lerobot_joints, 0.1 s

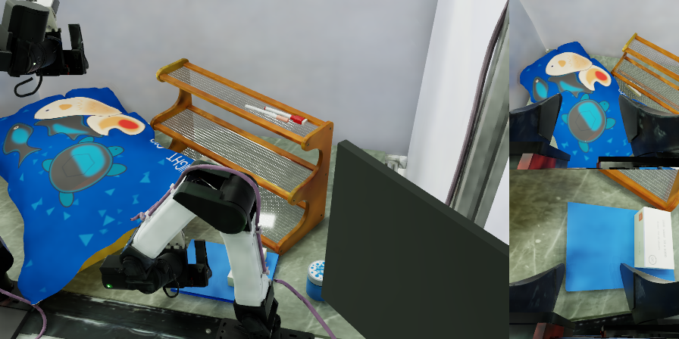R joints 88 98 44 -49 60 90, 134 -103 44, 86 -14 -49, -3 -97 23, 88. L joints -41 76 110 -59 -44 -21, 296 199 456, 95 10 -30, 13 -99 5, 87. Camera -710 -437 1030, 77 17 -61, 21 -98 0
{"right_j1.pos": 88.2, "right_j2.pos": 97.8, "right_j3.pos": 43.7, "right_j4.pos": -48.7, "right_j5.pos": 59.6, "right_j6.pos": 89.6, "right_grip.pos": 100, "left_j1.pos": -41.4, "left_j2.pos": 75.7, "left_j3.pos": 110.0, "left_j4.pos": -59.4, "left_j5.pos": -44.2, "left_j6.pos": -20.6, "left_grip.pos": 100}

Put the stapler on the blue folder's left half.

{"right_j1.pos": 86.5, "right_j2.pos": 90.0, "right_j3.pos": 42.5, "right_j4.pos": -48.6, "right_j5.pos": 61.0, "right_j6.pos": 92.7, "right_grip.pos": 100, "left_j1.pos": -41.4, "left_j2.pos": 75.7, "left_j3.pos": 110.0, "left_j4.pos": -59.4, "left_j5.pos": -44.2, "left_j6.pos": -20.6, "left_grip.pos": 100}
